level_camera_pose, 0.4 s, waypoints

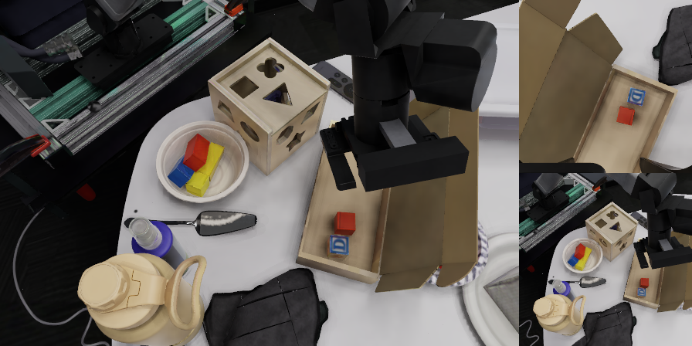R 153 442 236, 20 90 -38, -98 16 -14, 74. Camera 582, 0 89 45, 100 0 0
R538611309520590462402516486074

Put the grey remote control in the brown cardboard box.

R542603354527591469421503439074
